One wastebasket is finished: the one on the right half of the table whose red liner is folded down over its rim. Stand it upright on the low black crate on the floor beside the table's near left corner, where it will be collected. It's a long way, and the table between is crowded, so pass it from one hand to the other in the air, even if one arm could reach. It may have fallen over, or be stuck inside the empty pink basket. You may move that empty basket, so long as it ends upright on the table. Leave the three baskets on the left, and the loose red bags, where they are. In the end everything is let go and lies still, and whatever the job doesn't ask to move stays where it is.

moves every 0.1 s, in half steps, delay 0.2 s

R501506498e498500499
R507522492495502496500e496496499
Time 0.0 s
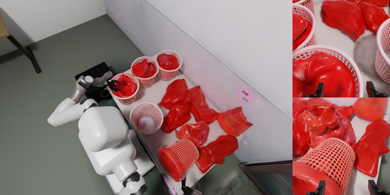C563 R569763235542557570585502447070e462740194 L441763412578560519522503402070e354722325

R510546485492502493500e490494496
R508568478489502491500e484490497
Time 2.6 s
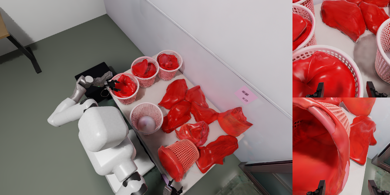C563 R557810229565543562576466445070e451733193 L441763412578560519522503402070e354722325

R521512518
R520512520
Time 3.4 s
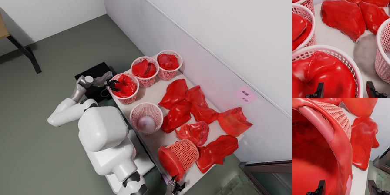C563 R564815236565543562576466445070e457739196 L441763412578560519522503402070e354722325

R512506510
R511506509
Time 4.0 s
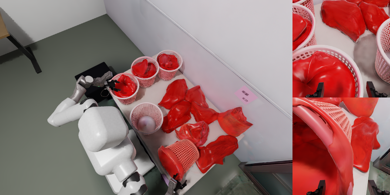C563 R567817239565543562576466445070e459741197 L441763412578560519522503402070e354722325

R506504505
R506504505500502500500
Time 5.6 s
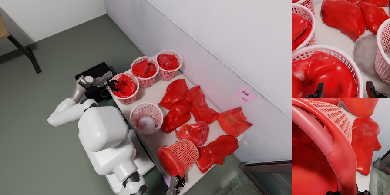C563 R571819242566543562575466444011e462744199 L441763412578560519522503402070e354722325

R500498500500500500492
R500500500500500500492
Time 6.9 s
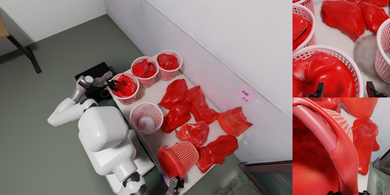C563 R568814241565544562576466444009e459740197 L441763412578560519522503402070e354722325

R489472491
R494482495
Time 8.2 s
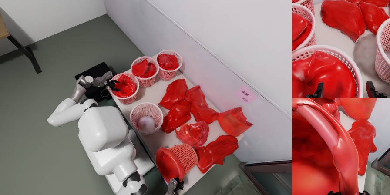C563 R566808239566543562575466444008e455737195 L441763412578560519522503402070e354722325

R559366456495492466493e505482476
R573312447490486454493e509474465
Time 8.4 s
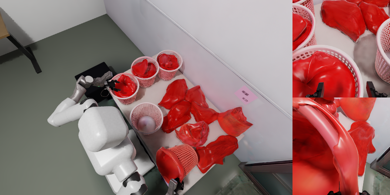C563 R567805238566541562575464444008e455737195 L441763412578560519522503402070e354722325

R562282456485480447493e511470462
R542278470481476446493e511468462
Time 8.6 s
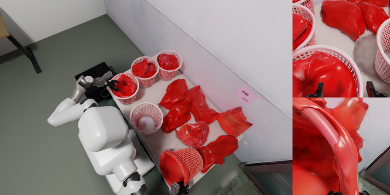C563 R574790233569534564571453448008e455735192 L441763412578560519522503402070e354722325

R519300490478476452493e510468467
R505344504479480460493e508474472
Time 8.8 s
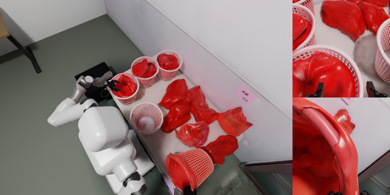C563 R580762228569522569562434459008e456731188 L441763412578560519522503402070e354722325

R496404507485486474493e506484484
R499462504495494490493e504494493
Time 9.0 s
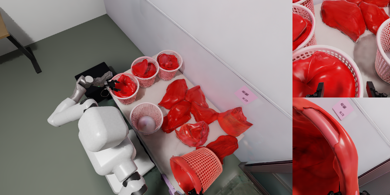C563 R581749229567518572557425466008e457729185 L441763412578560519522503402070e354722325

R500492500
hold
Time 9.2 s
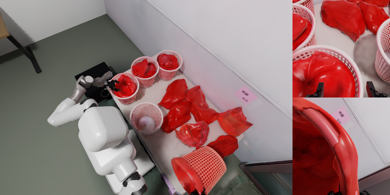C563 R580741229566517574552419472008e457728184 L441763412578560519522503402070e354722325

hold
hold
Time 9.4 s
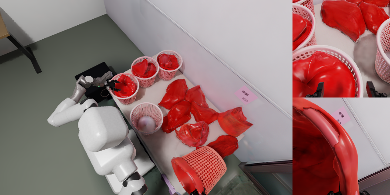C563 R580741229565517574552419472008e458727184 L441763412578560519522503402070e354722325

hold
R505498504503500500493e504504501
R515496513511504499493e509512505
R530494526523508501493e518526513
R544494538534510503493e526540522
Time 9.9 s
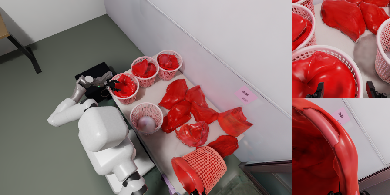C563 R582740230566514573551420469008e458728184 L441763412578560519522503402070e354722325

R556492551544512507493e535550530
R567494566550514509493e544558538
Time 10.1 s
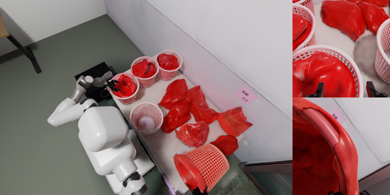C563 R585740233568509573551423461008e460731186 L441763412578560519522503402070e354722325

R574494583556514512493e554562547
R578494599558512516493e563562555
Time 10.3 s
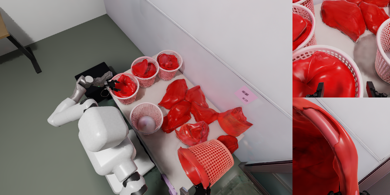C563 R591739238572499569551433446008e463736189 L441763412578560519522503402070e354722325

R578496618555508519493e573560563
R575494639553506522493e580556569
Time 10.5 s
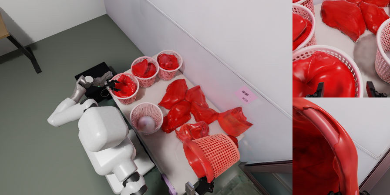C563 R599739245576490564550448431008e469742193 L441763412578560519522503402070e354722325

R568490660548502523493e588548576
R555484680540498524493e592538580
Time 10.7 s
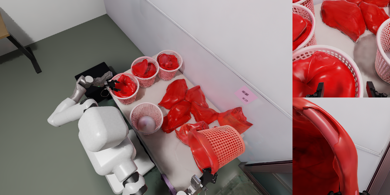C563 R607739257580484558551466421008e476747200 L441763412578560519522503402070e354722325

R544478694532494525493e598528582
R527468704524490521493e600516584
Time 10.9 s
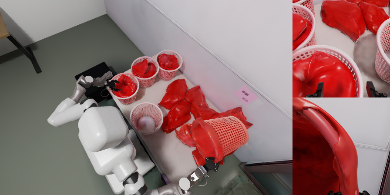C563 R614740272583483554551485416008e484752207 L441763412578560519522503402070e354722325

R509458704514488517493e598504582
R491452696504486514493e594494578
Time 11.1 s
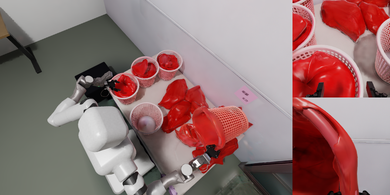C563 R618739291584486553553498415008e494754215 L441763412578560519522503402070e354722325

R480446681498486509493e589484574
R472444664493488505493e583476569
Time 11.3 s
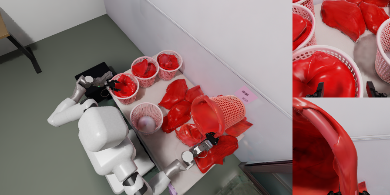C563 R619736311583491555556505417008e503754223 L441763412578560519522503402070e354722325

R467446638489492501493e574472561
R466448616484492497493e565468554
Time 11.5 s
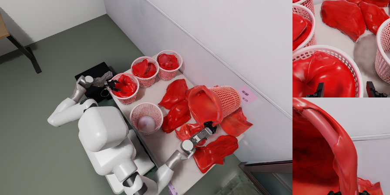C563 R617733328581495558559506419008e512753230 L441763412578560519522503402070e354722325

R468454594484494494493e554470544
R475460571488496492493e542472537
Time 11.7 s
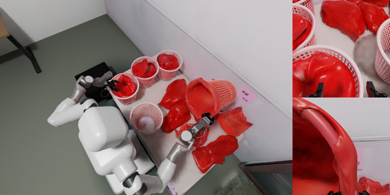C563 R614729340580499560560503420008e518750235 L441763412578560519522503402070e354722325

R481470550491496492493e530478526
R489480528494498495493e518486516
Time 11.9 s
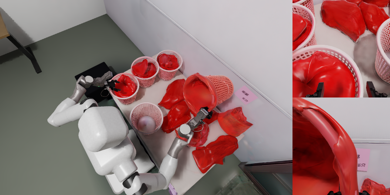C563 R610725350579502562562497421008e524747240 L441763412578560519522503402070e354722325

R495488512e509494508
R499494504
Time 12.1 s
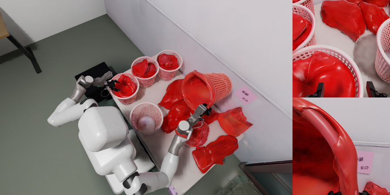C563 R609723353578502562562494422008e526745241 L441763412578560519522503402070e354722325

R500496503
R500496503
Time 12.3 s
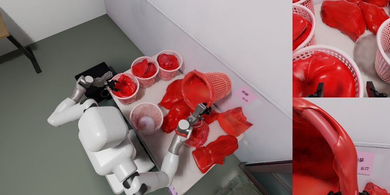C563 R609723353578502562562494422008e527745242 L441763412578560519522503402070e354722325

R500494503
R499494502
R499496502
hold
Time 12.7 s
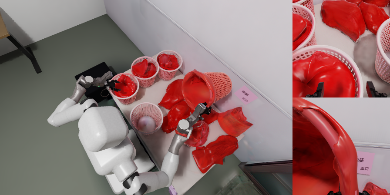C563 R609722353578502562562493422008e527745242 L441763412578560519522503402070e354722325

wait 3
L506500502500500497500e502504501
L523500504498496490500e507514504
L547498509497494479500e516528506
L573498513493492468500e528542511
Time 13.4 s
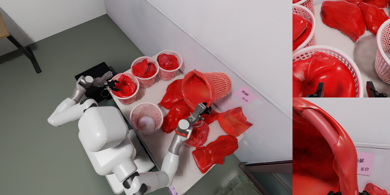C563 R609722353578502562562493422008e527745242 L442763413579558519523502403070e355723325

L592496519489488461500e538554517
L612492520485486456500e548562521
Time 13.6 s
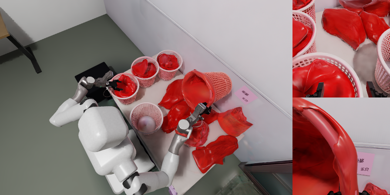C563 R609722353578502562562493422008e527745242 L448763414583552521525499403070e357726326

L629486519482486450500e557568526
L646484515479486448500e569570531
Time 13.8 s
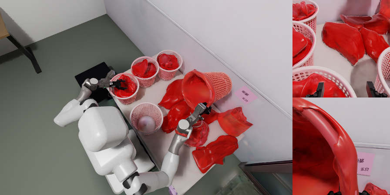C563 R609722353578502562562493422008e527745242 L458762416589540523529491405070e361731328

L657482511474486448500e578568536
L667478502468488451500e587564541
